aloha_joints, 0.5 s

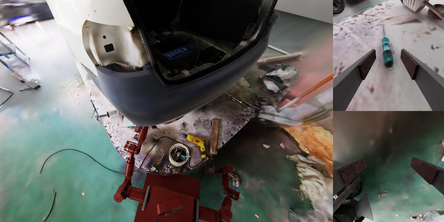R joints 140 -59 -101 -102 50 140 25, 376 -400 -307, 2 2 -100, 2 -100 -2, 94. L joints -38 91 81 -21 57 -106 98, 587 513 35, -2 74 -67, 100 4 1, 50. Torso joints 0. Base. Head 28 24. Camera 177 53 1093, 53 12 -84, 22 -98 -1
[-0.661, 1.590, 1.407, -0.368, 1.001, -1.845, 1.708, 0.54, 2.441, -1.031, -1.762, -1.772, 0.880, 2.441, 0.436, 1.00, 0.000, 0.000, 0.000, 0.000, 0.487, 0.419]

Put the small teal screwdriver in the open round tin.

[-0.644, 1.564, 1.390, -0.398, 1.006, -1.827, 1.684, 0.46, 2.441, -1.031, -1.762, -1.772, 0.880, 2.441, 0.436, 1.00, 0.000, 0.000, 0.000, 0.000, 0.485, 0.418]
